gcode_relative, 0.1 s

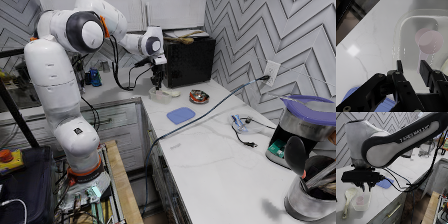R 472 316 113, 1 -2 -100, 77 64 0, 31. Camera 114 -558 577, 36 74 -57, 90 -44 -1

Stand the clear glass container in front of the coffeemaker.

G91 G1 X0.0 Y0.0 Z0.0 A0.1 B0.1 C-0.1 S32.1
